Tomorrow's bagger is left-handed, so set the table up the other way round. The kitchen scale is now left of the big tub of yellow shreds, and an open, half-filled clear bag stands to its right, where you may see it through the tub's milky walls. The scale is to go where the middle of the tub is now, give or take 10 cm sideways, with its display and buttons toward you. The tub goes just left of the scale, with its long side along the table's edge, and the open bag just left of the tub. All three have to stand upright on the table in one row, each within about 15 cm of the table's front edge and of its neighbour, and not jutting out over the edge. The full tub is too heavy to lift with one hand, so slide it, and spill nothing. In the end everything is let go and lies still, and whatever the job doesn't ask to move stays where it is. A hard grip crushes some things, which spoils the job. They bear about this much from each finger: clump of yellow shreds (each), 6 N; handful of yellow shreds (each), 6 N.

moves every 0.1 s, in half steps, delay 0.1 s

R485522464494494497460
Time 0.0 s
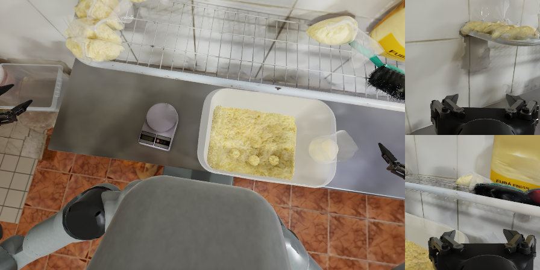C578 R636640277464526590592496538091e598652150 L360644313559530575579498439090e360656190

R470544428487488496460
R467554408485488494460e456452446
R467554406485488494460e451424440
R473550421485490496460
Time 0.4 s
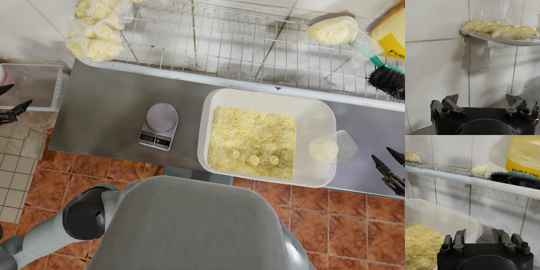C578 R629649262457535583588495548039e593645144 L360644313559530575579498439090e360656190

R481540440488494498460
R483534450488494498475e472394474
R483534448488494498490e473380482
R485538448486496498500
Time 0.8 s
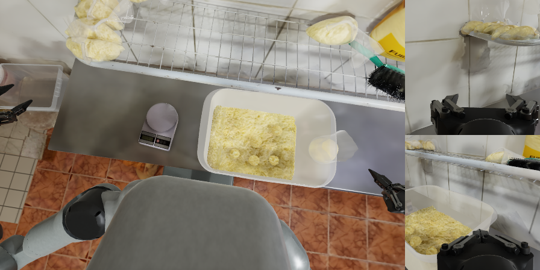C578 R625654253453539579585495553000e587630138 L360644313559530575579498439090e360656190

R485538448488496498500
R481534450490494497500e483360521
R481536448486494500500e491334548
R481540448484494500500
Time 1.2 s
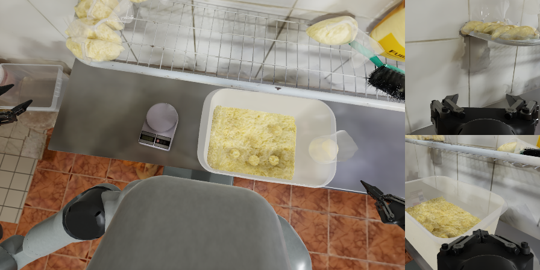C578 R621660243450544575582495557000e583604141 L360644313559530575579498439090e360656190

R479542448484494498500
R477540451484494500500
R476532455488492500500
R463544453488490498500
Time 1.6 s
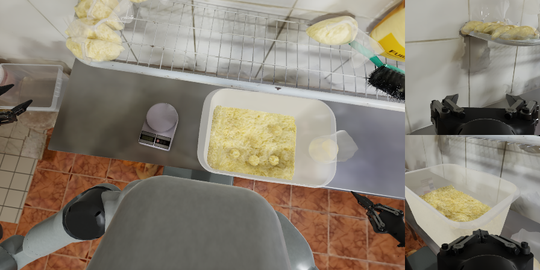C578 R617667234449552569579497561000e582585150 L360644313559530575579498439090e360656190

R451556450486488498500
R439564466490494499500
R435564483e465532452
R425566498e459548441
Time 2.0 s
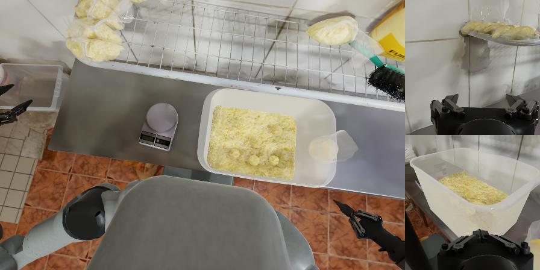C578 R606680226446558561576502565000e580582150 L360644313559530575579498439090e360656190

R424562519504502499500
R419566526500502500500
R415568524e470544460
R413568526500502500500e467564450
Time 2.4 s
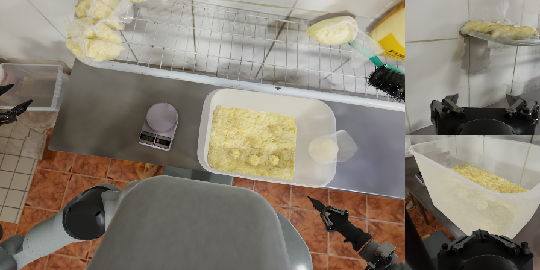C578 R591695230447559561577502564000e575590142 L360644313559530575579498439090e360656190

R418564534
R416564532502502500500
R415568530e486556472
R413566530500502502500e486564470
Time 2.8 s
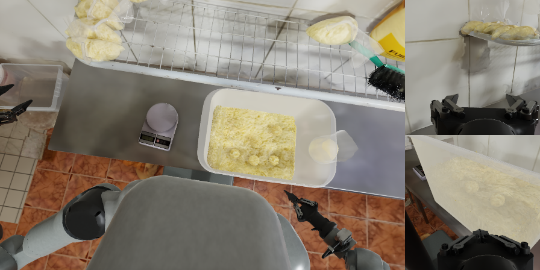C578 R575709235449561561578501563000e571600136 L360644313559530575579498439090e360656190

R416564534
R425554527
R437544523500502502500
R454534519
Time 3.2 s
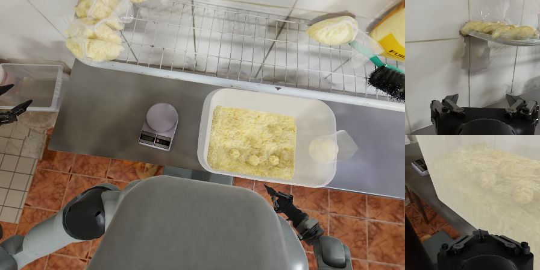C578 R562721239451561562579501561000e571609132 L360644313559530575579498439090e360656190

R460526516
R477514509
R489504506
hold
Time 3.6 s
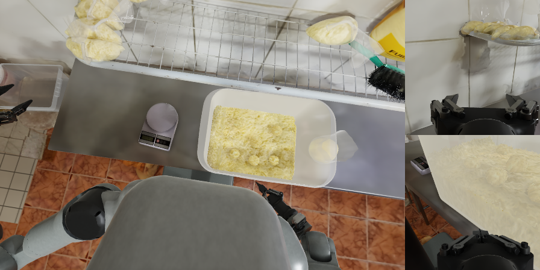C578 R557725241451560563579501561000e571613132 L360644313559530575579498439090e360656190

hold
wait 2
R495504511
R491506521502498500500
R484504529504494501500
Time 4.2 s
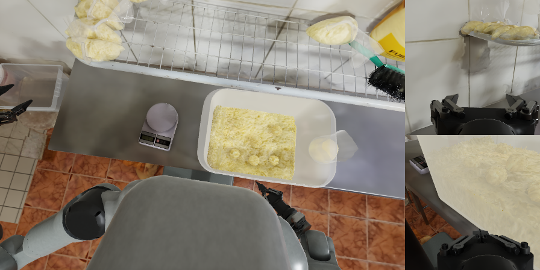C578 R556726243451560563579501561000e573615132 L360644313559530575579498439090e360656190

R484506529502494502500
R491504525
R497498523
R501496520
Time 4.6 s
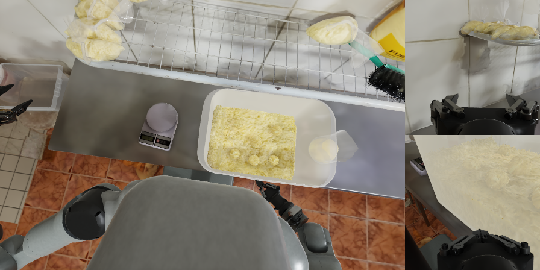C578 R554727248449560562577501563000e577619133 L360644313559530575579498439090e360656190

R503496522
R506494527
R509490535
R510486543508502499500
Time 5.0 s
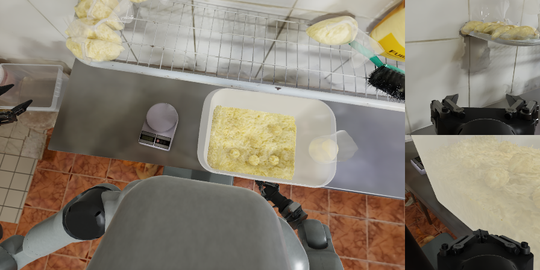C578 R554728248447561559577504564000e580620134 L360644313559530575579498439090e360656190

R511484549508502499500
R509482553508504499500
R510480557508502499500
R507480564508502499500
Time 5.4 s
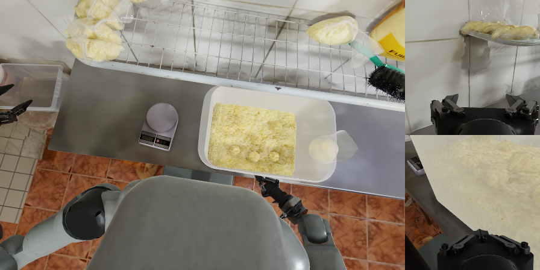C578 R555729253448561559577504564000e584624136 L360644313559530575579498439090e360656190

R505478568508502499500
R504478574510502501500
R503476576510500501500
R503476578510500499500
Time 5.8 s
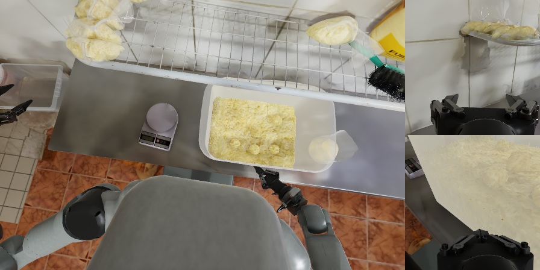C578 R555728263448561560577504563000e591629140 L360644313559530575579498439090e360656190

R503478578508500499500
R503478578508500499500
R503478578510500499500e537540533
R505478576510502499500e535540535
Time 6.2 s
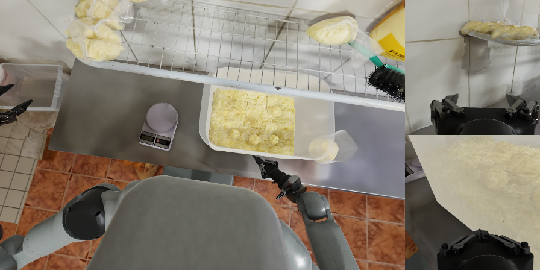C578 R555728273448561559577504564000e599635147 L360644313559530575579498439090e360656190

R505478576508502499500
R507478576508500499500
R507478576508500499500
R507478576508500499500
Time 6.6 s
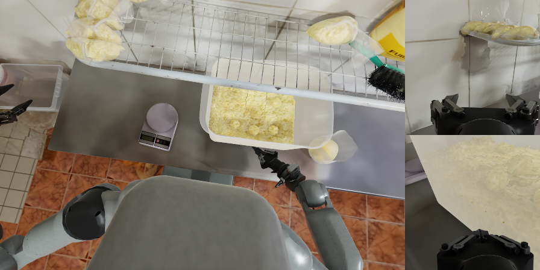C578 R555727284448561560577504564000e605640154 L360644313559530575579498439090e360656190

R506478572508500499500
R508480555508502497500
R509480547508502497500
R508482545508502499500
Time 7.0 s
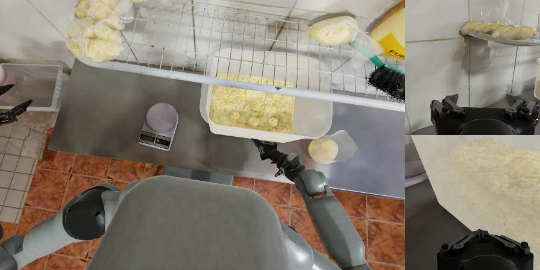C578 R555727291448561560577504564000e611642162 L360644313559530575579498439090e360656190

R509482547508502499500
R510482545508502499500
R511482537508502497500
R511482523508502497500
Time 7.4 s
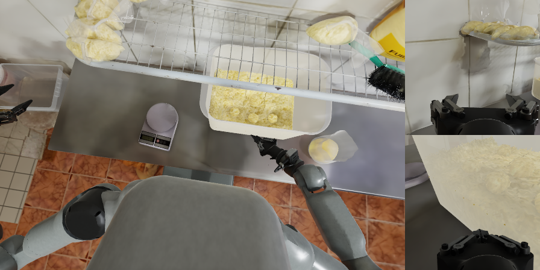C578 R554726296447560560577504564000e613642166 L360644313559530575579498439090e360656190

R508480513506502499500
R507480507506502499500
R505482503506502499500
R504486501
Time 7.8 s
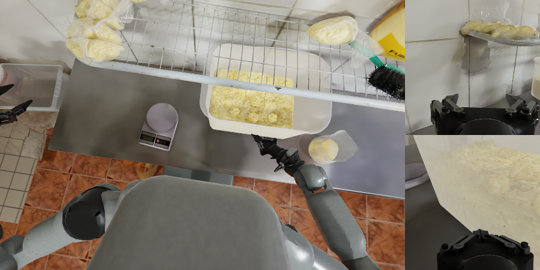C578 R555725296448560561577502564000e613642165 L360644313559530575579498439090e360656190

R504490501
R502494502
R502496502
R502496502
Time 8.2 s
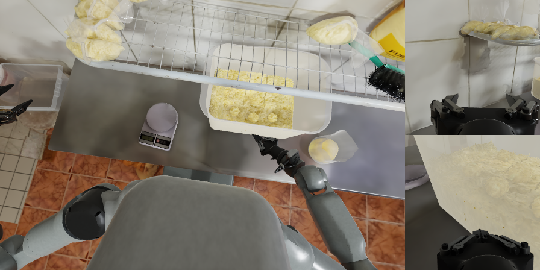C578 R555724295448559562577501564000e612642164 L360644313559530575579498439090e360656189

R502496502
R502496502
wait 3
R461494479495488495500 L518524501498504502460
R421490455491476491500 L537548503498508502460
R389490441489468491500 L547562502498510502460e505480477
R389494441489468491500 L547562502499510504460e503472477
